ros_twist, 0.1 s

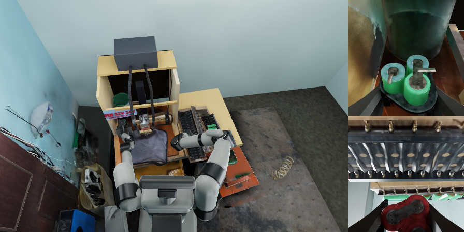R 413 -158 91, 15 -56 -82, 97 23 2, 35. L 567 328 51, 92 24 -32, 25 -97 -1, 45. Camera -193 -10 1291, 56 -1 -83, 1 -100 2

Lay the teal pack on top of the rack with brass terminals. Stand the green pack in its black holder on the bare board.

right_twist: {linear: {x: -0.002, y: -0.010, z: -0.020}, angular: {x: 0.02, y: 0.02, z: -0.01}}
right_gripper: {position: 0.000}
left_twist: {linear: {x: 0.000, y: 0.008, z: 0.003}, angular: {x: 0.04, y: 0.02, z: 0.02}}
left_gripper: {position: 0.000}
